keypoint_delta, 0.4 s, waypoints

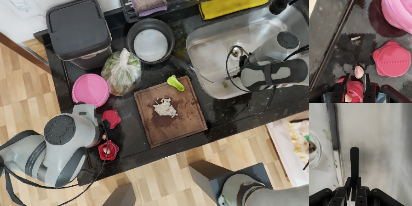R 416 961 313, 0 100 -1, 31 0 -95, 14. L -208 814 17, 1 100 0, 69 0 72, 30. Camera 861, 0 98 18, 100 0 0

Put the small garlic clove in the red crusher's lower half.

R500528499503500488495500514 L499529501498500496504500502
